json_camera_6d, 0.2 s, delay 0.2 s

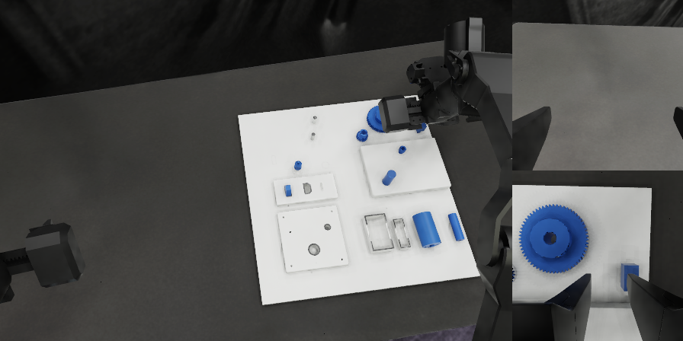R 312 -98 819, -3 14 99, 99 -14 5, 26. L -292 78 500, -17 -37 91, 97 -20 10, 86. Camera 757, -1 -42 -91
{"right": {"position": [0.312, -0.098, 0.819], "rotation": [-0.142, -0.981, 0.132, 0.989, -0.136, 0.051], "gripper": 0.026}, "left": {"position": [-0.292, 0.078, 0.500], "rotation": [-0.146, -0.907, -0.396, 0.974, -0.202, 0.104], "gripper": 0.086}}

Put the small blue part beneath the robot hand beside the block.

{"right": {"position": [0.331, -0.100, 0.821], "rotation": [-0.140, -0.982, 0.127, 0.990, -0.135, 0.049], "gripper": 0.026}, "left": {"position": [-0.292, 0.078, 0.500], "rotation": [-0.146, -0.906, -0.397, 0.974, -0.202, 0.103], "gripper": 0.086}}
